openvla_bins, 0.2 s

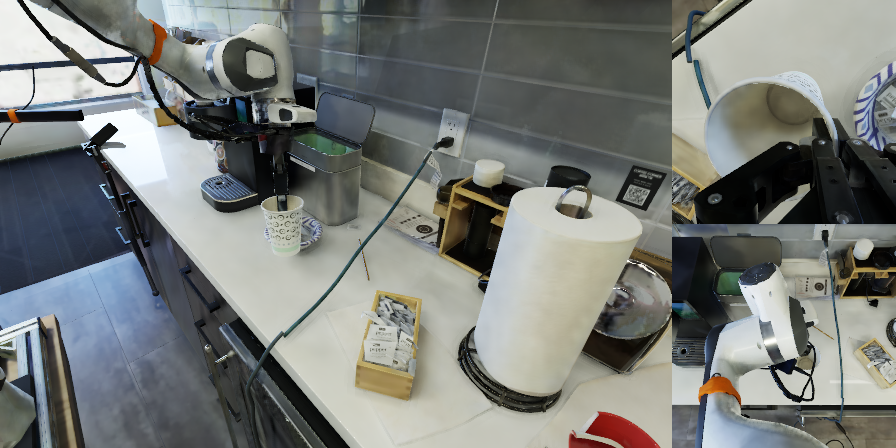R -117 -41 764, 4 96 27, -18 -26 95, 7. Camera 539, 1 -85 -53

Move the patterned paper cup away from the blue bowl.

119 126 133 129 120 124 20
